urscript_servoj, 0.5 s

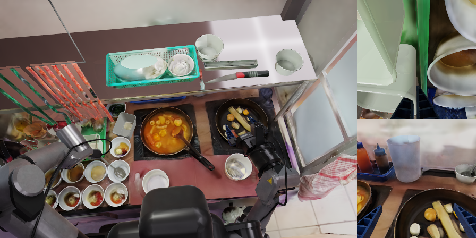R joints -8 -13 -42 -134 123 -78 65, 434 -312 148, 91 27 -31, 27 -96 -5, 101. L joints 40 156 24 -110 -83 -51 -52, 385 414 69, 14 45 -88, -99 5 -14, 3. Camera 49 -47 1089, 41 -2 -91, -9 -100 -2
servoj([-0.1400, -0.2274, -0.7306, -2.3471, 2.1402, -1.3546, 1.1403]) # right
rq_move(0) # right
servoj([0.7038, 2.7150, 0.4143, -1.9258, -1.4509, -0.8833, -0.9140]) # left
rq_move(247) # left

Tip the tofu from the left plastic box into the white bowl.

servoj([0.6479, 2.6860, 0.4116, -1.9310, -1.4183, -0.9270, -0.8662]) # left
rq_move(255) # left
